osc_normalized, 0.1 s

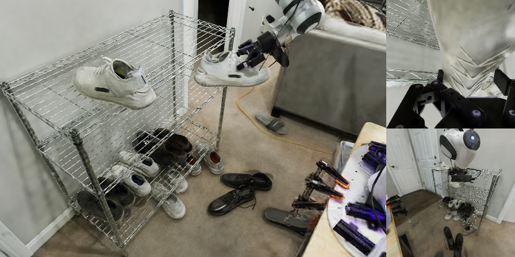R 631 -152 145, 55 63 -54, -74 67 4, 79. Camera 200 664 647, 44 -58 -69, -78 -62 2

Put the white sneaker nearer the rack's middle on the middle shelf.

[-0.004, -0.030, -0.048, -0.001, 0.000, -0.016, 0.13]
